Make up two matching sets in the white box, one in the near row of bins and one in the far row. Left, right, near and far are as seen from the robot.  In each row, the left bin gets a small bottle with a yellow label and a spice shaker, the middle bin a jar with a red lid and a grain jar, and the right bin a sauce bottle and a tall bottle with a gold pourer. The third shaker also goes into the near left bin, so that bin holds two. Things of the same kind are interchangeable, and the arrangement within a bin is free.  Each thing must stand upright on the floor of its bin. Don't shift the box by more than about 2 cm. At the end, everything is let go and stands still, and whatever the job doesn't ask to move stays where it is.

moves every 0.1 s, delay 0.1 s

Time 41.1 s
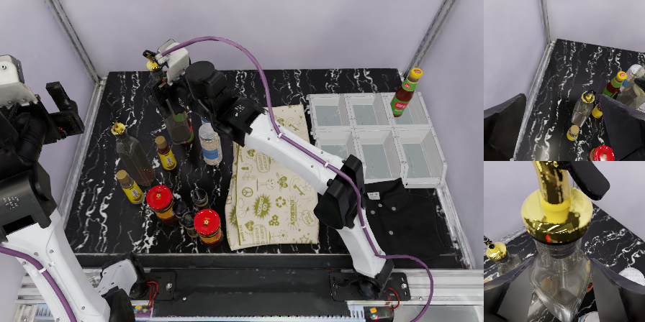C560 R446655389423516562562499578063 L406626352479520596598500522087

R503478498503500505490
R509478499503501505490
R514479501503502505490
R528480503503505504490
R541482506503508503490
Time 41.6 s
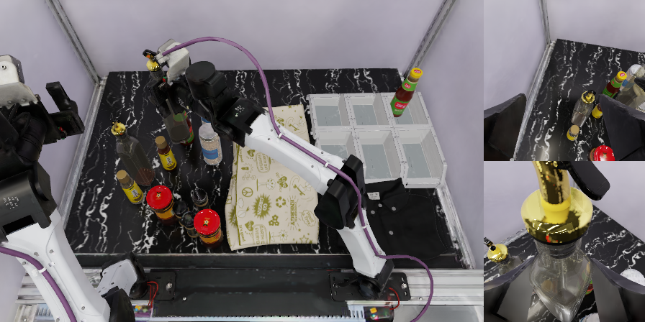C560 R446655389423514562562499578063 L406626352479520596598500522087

R558480509503511503490
R572476517504515504490
R583475523504518505490
R586476525505520505490
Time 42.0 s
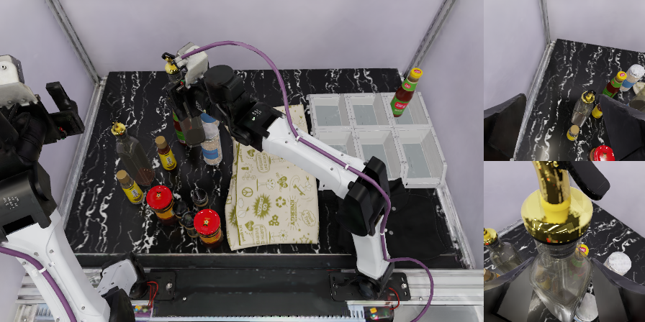C560 R459655389427516566567499574063 L406626352479520596598500522087

R585481523504519504490
R581488520504518503490
R579495518502518502490
R579499518502518501490
